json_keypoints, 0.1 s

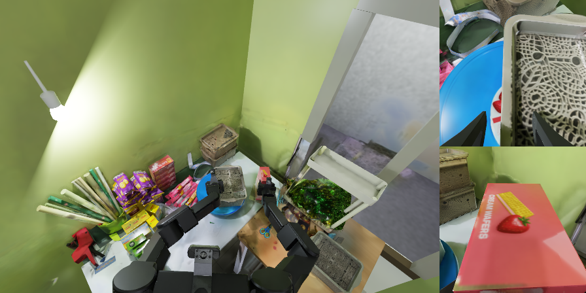R 644 -311 180, 97 0 -25, 0 -100 -1, 51. L 618 -10 175, 71 -1 -70, 11 -99 12, 43. Camera -108 -43 1290, 68 1 -73, 3 -100 1
{"right": {"points": [528.3, -311.3, 209.8, 644.5, -275.5, 180.0, 644.5, -346.6, 179.6]}, "left": {"points": [532.7, -9.7, 258.8, 621.7, -41.5, 178.4, 614.8, 20.7, 170.9]}}

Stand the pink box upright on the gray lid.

{"right": {"points": [528.0, -311.1, 228.3, 644.2, -295.6, 198.8, 644.3, -325.9, 198.6]}, "left": {"points": [533.7, -9.3, 271.5, 622.5, -41.8, 191.1, 615.3, 21.1, 183.0]}}
